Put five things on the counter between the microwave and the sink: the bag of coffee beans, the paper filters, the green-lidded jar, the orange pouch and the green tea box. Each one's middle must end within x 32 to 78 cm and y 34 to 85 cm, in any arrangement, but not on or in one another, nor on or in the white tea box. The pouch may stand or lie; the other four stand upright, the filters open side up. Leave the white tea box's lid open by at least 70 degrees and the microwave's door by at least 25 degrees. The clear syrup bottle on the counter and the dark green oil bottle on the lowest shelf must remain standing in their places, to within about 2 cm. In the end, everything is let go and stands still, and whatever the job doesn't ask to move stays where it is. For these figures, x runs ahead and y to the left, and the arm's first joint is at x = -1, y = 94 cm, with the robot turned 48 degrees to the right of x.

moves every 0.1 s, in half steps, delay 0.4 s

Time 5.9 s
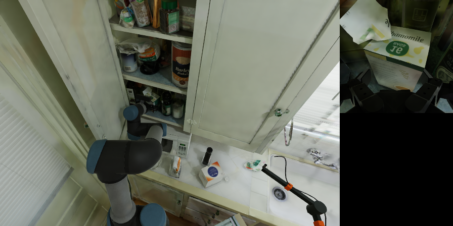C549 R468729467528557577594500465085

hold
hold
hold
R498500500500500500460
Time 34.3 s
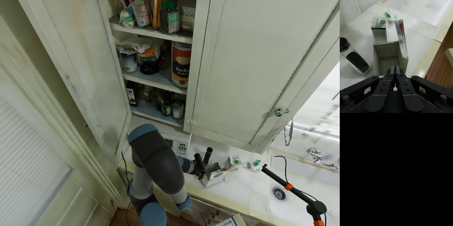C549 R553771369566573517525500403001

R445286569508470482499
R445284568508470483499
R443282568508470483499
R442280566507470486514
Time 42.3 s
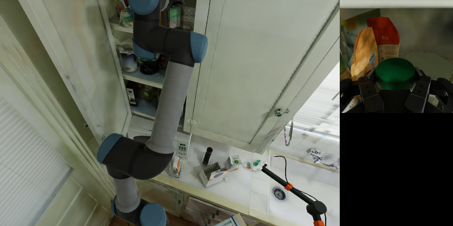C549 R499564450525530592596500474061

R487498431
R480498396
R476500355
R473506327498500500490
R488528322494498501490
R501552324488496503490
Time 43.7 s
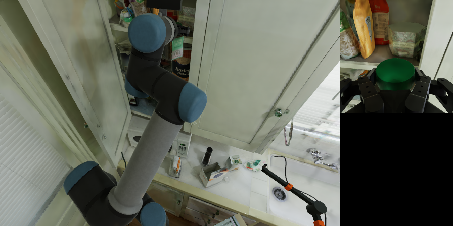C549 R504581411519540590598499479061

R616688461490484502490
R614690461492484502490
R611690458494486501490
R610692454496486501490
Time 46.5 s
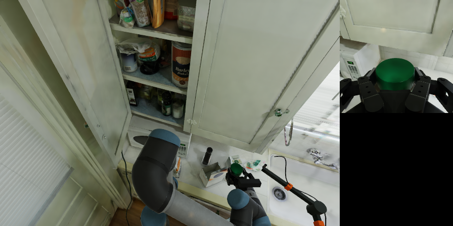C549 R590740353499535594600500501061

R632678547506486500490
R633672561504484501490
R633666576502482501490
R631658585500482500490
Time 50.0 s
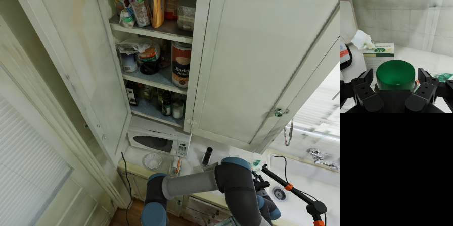C549 R631806380484529594599501517078

R452386384498514500500
R420372394498518500500
R387360427496520501500
R365352456494520501500
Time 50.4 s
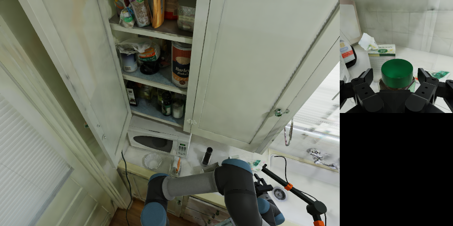C549 R632801372484529594599501517078

R350350492494518501500
R343350517492516500500
R342350538492514500500
R344350552490512500500
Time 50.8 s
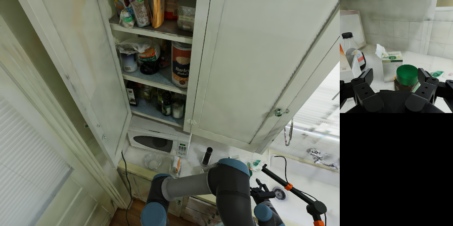C549 R622784359491530595600502509078

R350346560490510500495
R354342568490510500495
R361336572490508500490
R366332575492508500490
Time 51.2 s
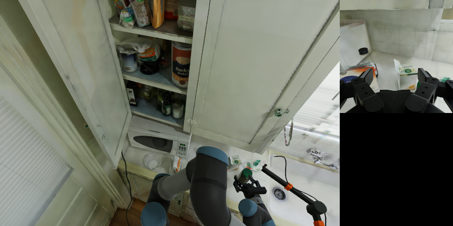C549 R603766362496533594600503503078

R373328577492508500487
R377326578492508502489
R382322579492508502486
R384320579492508502488
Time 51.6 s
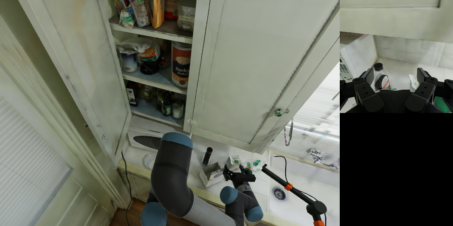C549 R586747370500537593600503499073

R386318578492508502487
R387316576492506502490
R389314573492506500489
R388312570494506500492
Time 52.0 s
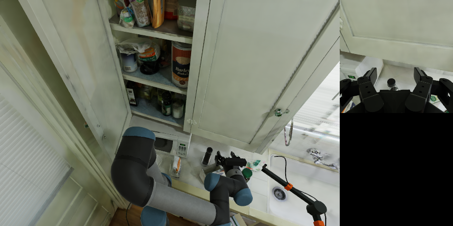C549 R573726379502541591600504496062

R387310568494508500492
R386310564496508501494
R384308562496508501495
R383308558498508500500
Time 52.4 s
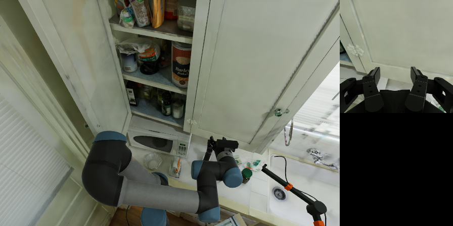C549 R560704388504544590600505493052

R382308556498508500500
R381308553500510500500
R381308553502510500500
R381308553502510500500
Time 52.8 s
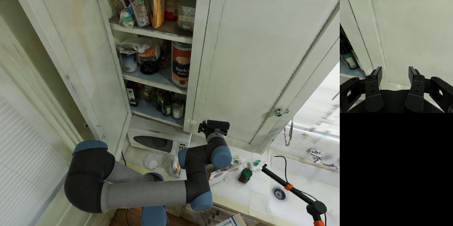C549 R546681396507546588599505490046

R382306555504508499500
R382306556504508499500
R385308560506508499500
R388308561506508500500
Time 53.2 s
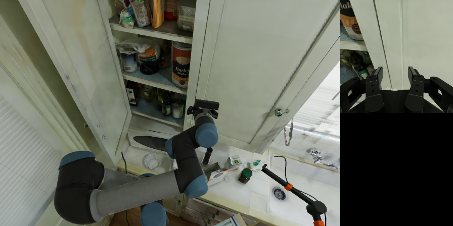C549 R533659403510547588599506486045

R388308563508510500500
R390310563508510500500
R390310565510510500500
R390310565510508500500
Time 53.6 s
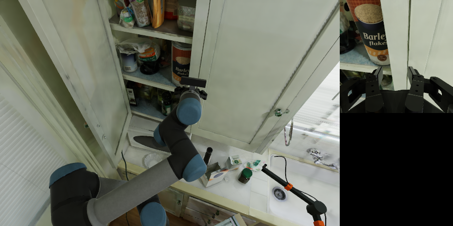C549 R519636410513546588598505483045

R391310567510508500500
R390310569510508500500
R391312569510508500500
R391314569510508500500
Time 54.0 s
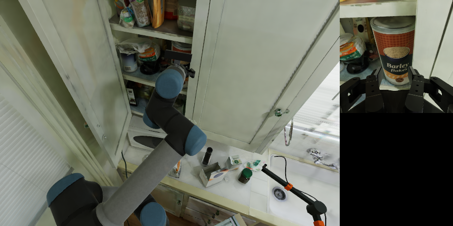C549 R506613418517543589598506479045

R399330565510508500500
R407344558510508500500
R425376548508506500500
R441402535506504499500
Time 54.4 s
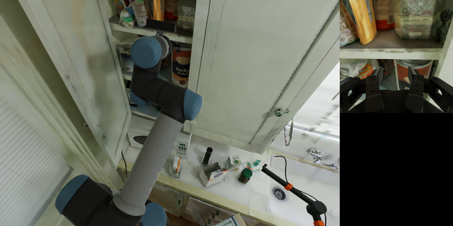C549 R493590427520539590597506476045

R461438524
R477462514
R487482507
R493492504
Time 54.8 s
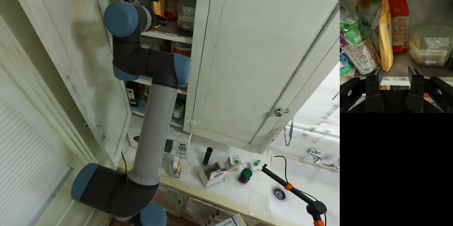C549 R483572434523535591596507473045

R496496501
hold
hold
hold
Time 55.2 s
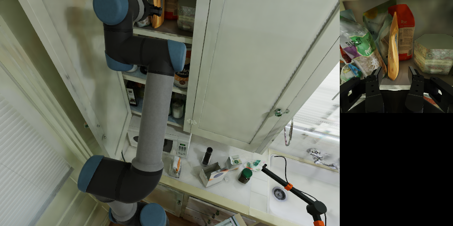C549 R480568435523535591596507473045

hold
hold
R500508515500504500500
R500514531500508500500
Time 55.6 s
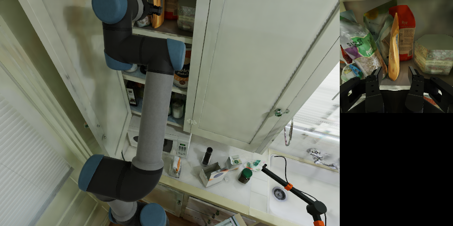C549 R480567436523535591596507473045

R503522553500512500500
R505530571500514500500
R511530576500510500500
R515530577502508500500
R519528574
R520526571
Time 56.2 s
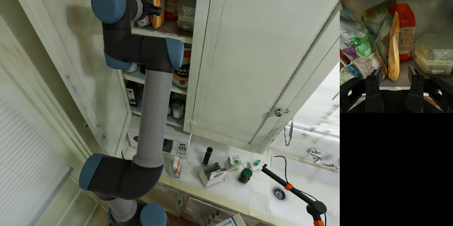C549 R480569440526535590595507470045

R521524567
R520524563
R516516546500500500460
R512512530500500500460
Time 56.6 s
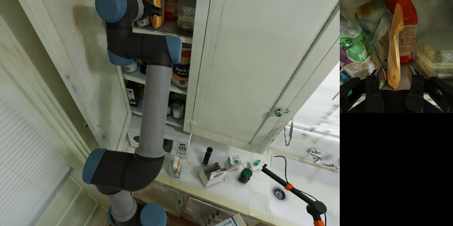C549 R482573449529535589594507467045

R509506518500500500460
R506502509
R505500505500500500463
R505500503500500500478
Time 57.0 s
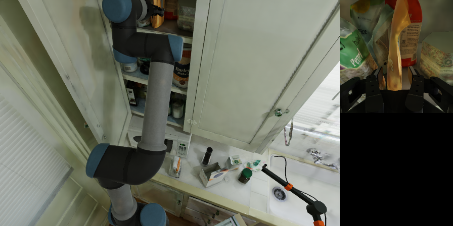C549 R483575455529534589594507467045

R504500501500500500482
R504500501500500500482
R502500500500500500482
hold
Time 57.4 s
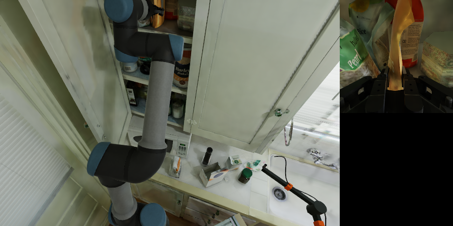C549 R484576457529535589594507467018

hold
hold
hold
R500490500
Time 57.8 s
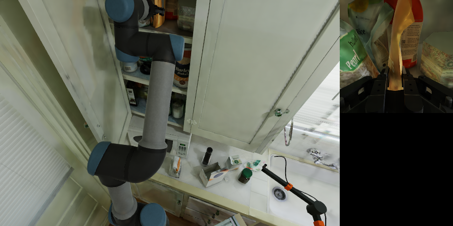C549 R484576457529535589594507467018

R500480500
R500472500
R500468500
R500474500
R500482498
R500490498
R500496500
hold
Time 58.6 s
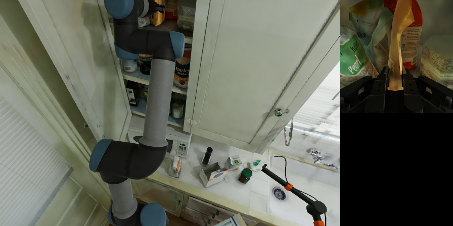C549 R484573457529535589594507467018

hold
hold
R496500484
R492500469
